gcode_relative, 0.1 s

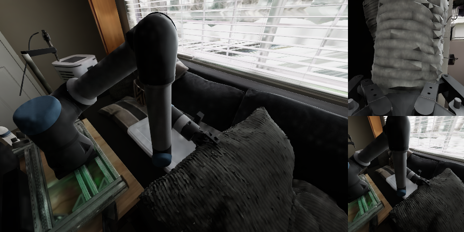R 395 -395 329, 7 -95 -32, 1 -32 95, 10. Camera 67 -539 782, 52 59 -62, 71 -70 -6

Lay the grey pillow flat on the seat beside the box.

G91 G1 X-1.0 Y-0.9 Z-5.6 A0.7 B0.1 C-0.2 S0.3
